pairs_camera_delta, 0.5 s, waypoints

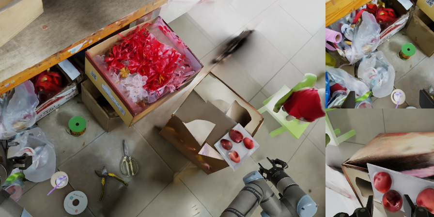R 496 263 1225, -14 -36 92, -81 58 10, 46. L -502 159 829, -27 -10 96, 96 0 27, 87. Camera 1525, 25 -39 -89

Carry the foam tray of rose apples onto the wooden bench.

R: position x=+39 y=-12 z=+56 rotation rx=+19.4 ry=+14.1 rz=-5.1 grip=-1 | L: grip=+1
